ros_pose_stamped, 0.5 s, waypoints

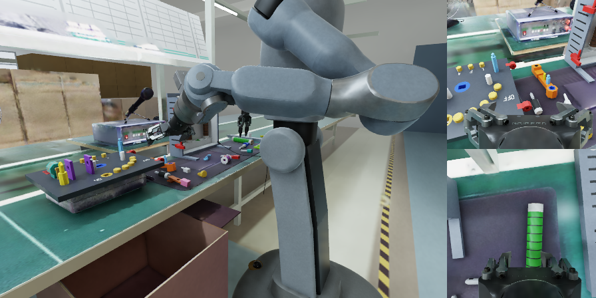R 442 -388 55, 7 4 -100, -9 -99 -4, 51. L 299 328 150, 78 -22 -58, -28 -96 -1, 103. Camera -273 801 309, 57 -79 -24, -81 -59 0
right_pose: {position: {x: 0.4416, y: -0.3882, z: 0.0550}, orientation: {x: -0.998, y: 0.047, z: -0.035, w: 0.020}}
right_gripper: {position: 0.0513}
left_pose: {position: {x: 0.2991, y: 0.3280, z: 0.1498}, orientation: {x: 0.880, y: -0.127, z: 0.454, w: 0.059}}
left_gripper: {position: 0.1032}

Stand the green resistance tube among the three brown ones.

right_pose: {position: {x: 0.4495, y: -0.4072, z: 0.0553}, orientation: {x: -0.998, y: 0.065, z: -0.002, w: 0.003}}
right_gripper: {position: 0.0499}
